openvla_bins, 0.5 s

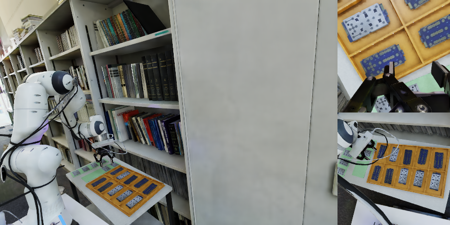R -418 356 1226, 22 97 6, -91 23 -34, 60. Camera 643, -12 -96 -25

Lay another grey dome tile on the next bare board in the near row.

105 135 167 124 87 117 172
